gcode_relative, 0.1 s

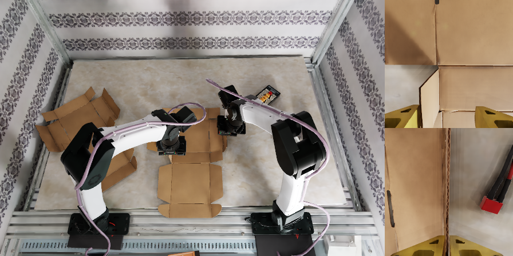R 333 -137 41, 16 15 -98, -1 -99 -15, 1. L 247 62 55, 11 -1 -99, -1 -100 1, 37. Camera -179 -23 966, 50 1 -87, 0 -100 -2

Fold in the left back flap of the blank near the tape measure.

T1 G91 G1 X0.0 Y0.0 Z0.0 A0.0 B0.0 C0.0 S0.0
T2 G91 G1 X0.0 Y-0.7 Z-0.3 A-0.4 B0.1 C0.1 S36.4
